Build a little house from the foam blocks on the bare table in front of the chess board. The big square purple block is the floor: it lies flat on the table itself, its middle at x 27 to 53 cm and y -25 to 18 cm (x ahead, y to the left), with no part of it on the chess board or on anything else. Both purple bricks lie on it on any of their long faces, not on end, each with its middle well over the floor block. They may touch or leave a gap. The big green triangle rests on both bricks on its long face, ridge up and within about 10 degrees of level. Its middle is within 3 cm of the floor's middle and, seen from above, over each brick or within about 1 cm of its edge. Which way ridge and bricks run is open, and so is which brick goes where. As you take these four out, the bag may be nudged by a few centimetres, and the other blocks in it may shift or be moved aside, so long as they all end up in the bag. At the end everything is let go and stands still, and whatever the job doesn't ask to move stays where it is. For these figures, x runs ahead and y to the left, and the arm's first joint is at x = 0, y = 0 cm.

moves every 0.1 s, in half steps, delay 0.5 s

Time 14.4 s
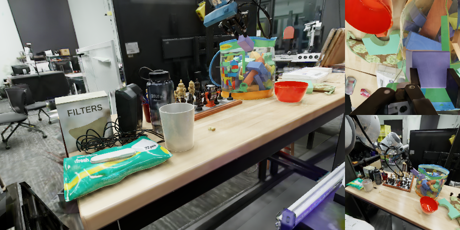C519 R576495473558575532434520573032e610429356

R502576462523494494490
R505584459525492494490
R503572463521492495490
R503576463521492495490
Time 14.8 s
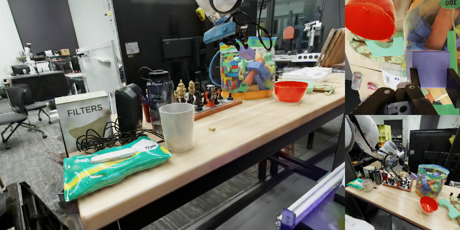C519 R577506468564568537437518576032e610429355

R501578464521492495490
R500590463523490494490
R498578470518490497490
R498584470518490497490
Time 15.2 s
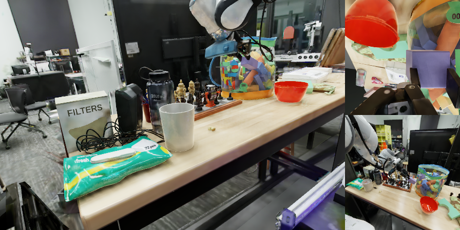C519 R578517464567562542439514578032e609429354

R499586468518490497490
R499590468518490497490
R499596468516490495490
R497594472515490497490
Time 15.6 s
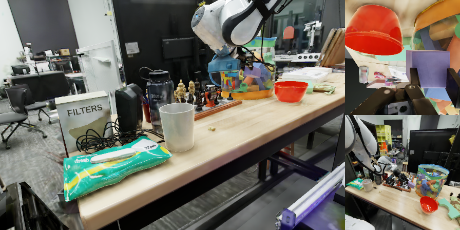C519 R580528459569555547439509579032e607429355

R494574477512490499490
R493566483507492500490
R491556487506492501490
R489546488504490502490
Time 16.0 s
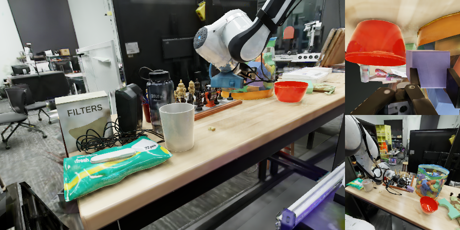C519 R581539456570549551439505579032e603430359

R489544491502490503490
R489540491502490503490
R489536491502490503490
R489534491501490504490
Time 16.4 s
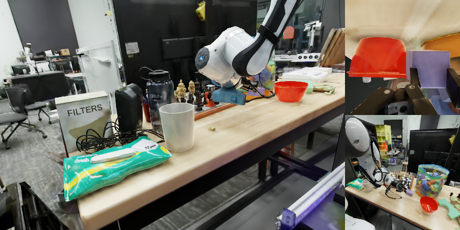C519 R582548454572545553439503580032e599432363

R487534492500490503490
R487530492500490503490
R488528494500492503490
R488528494501492504490
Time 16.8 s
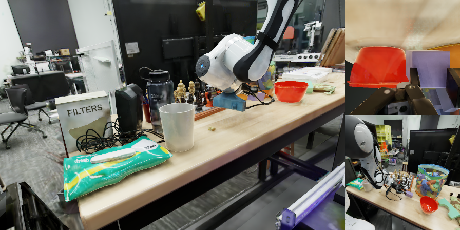C519 R583553454571545554439502579032e596433366

R486522495501492504490
R488518497501490504490
R486514498500490503490
R488512497500490503490
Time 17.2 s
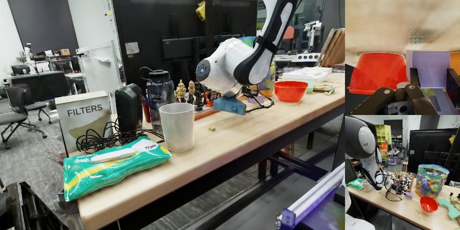C519 R583555453571545554439502579032e595434368

R488512497500492503490
R488512497500492503490
R491512494501492502490
R495508494
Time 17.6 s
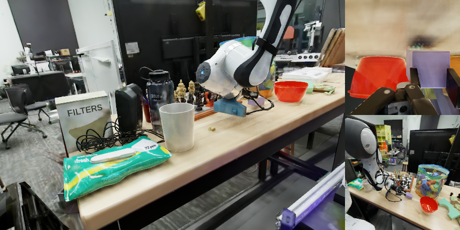C519 R583557453571545554439502579032e594434368

R499506491
R500504493
R502502496
hold
